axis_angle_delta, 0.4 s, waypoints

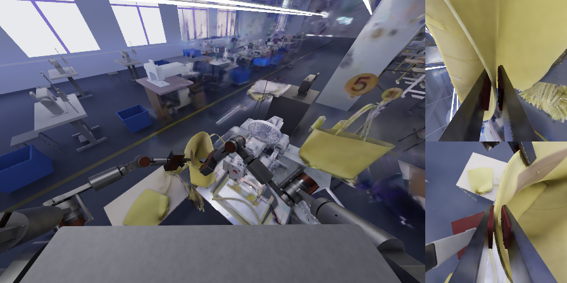R 476 69 260, 11 54 -83, 94 -33 -9, 8. L 577 175 211, 44 -68 -58, -28 51 -81, 7. Base. Camera 59 -3 932, 70 0 -71, -1 -100 0

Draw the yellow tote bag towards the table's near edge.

right position: -1.2 1.1 0.0; rotation: 0.76 0.41 -0.51 0.1; gripper: 0.3
left position: -1.2 1.0 0.0; rotation: 0.84 -0.14 0.53 0.1; gripper: 0.2
base: 0.0 0.0 0.0
